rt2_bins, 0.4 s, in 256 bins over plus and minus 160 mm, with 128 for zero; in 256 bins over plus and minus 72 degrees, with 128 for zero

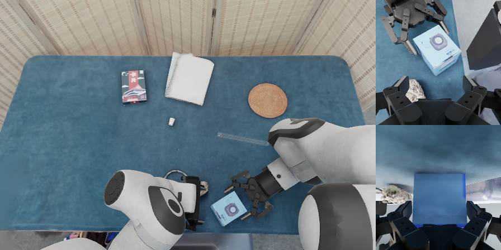R 293 -145 48, -50 75 -42, -83 -55 1, 85. L 283 -38 102, -2 -57 -82, -100 3 0, 85. Camera 230 -7 857, 38 3 -92, 5 -100 -1

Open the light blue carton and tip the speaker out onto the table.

0 127 130 127 128 128 128 48 128 128 128 128 128 128 0
